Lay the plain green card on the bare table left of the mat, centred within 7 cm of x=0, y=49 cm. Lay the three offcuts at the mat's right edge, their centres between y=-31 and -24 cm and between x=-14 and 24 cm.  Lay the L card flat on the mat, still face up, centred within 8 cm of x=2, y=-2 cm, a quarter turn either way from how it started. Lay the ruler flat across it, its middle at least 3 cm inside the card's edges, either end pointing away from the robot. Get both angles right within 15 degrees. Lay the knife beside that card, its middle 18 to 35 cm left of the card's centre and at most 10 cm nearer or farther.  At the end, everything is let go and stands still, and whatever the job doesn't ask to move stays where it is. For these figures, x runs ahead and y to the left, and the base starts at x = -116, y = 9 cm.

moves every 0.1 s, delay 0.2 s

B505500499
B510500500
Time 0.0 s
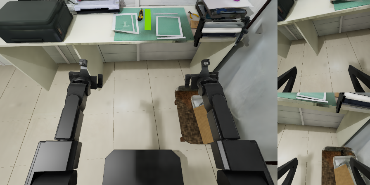C561 R577631350510554584599484499099e582607233 L438630351490553584598518501099e432606233

B515500500
B519501499
B520501500
B520501500
B520501500
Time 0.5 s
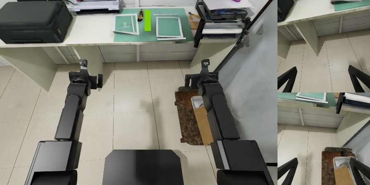C561 R573629348509554584599484499099e579605231 L434628348490553584598518501099e429604230

B520501500
B520501500
B521501500
B521501500
B521502500
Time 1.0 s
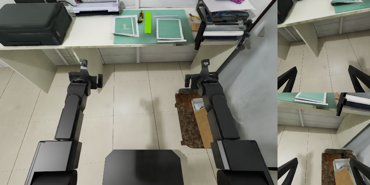C561 R574631349509554584599484500099e581606232 L435629349489553584598518502099e430606231

B520502500
B520502500
B520502500
B520502500
B520502500
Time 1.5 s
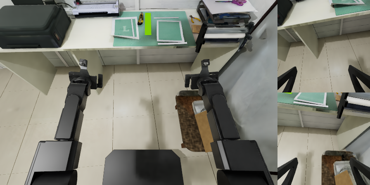C561 R575632349509554584599484500099e582608232 L436631349489553584598518502099e431608231

B520502500
B520502500
B520502500
B520502500
B521502500
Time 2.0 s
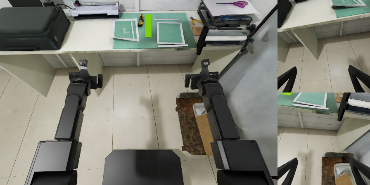C561 R574630351509554584599484500099e580606234 L434629351489553584598518502099e430605233

B521502500
B521502500
B520502500
B520502500
B520502500
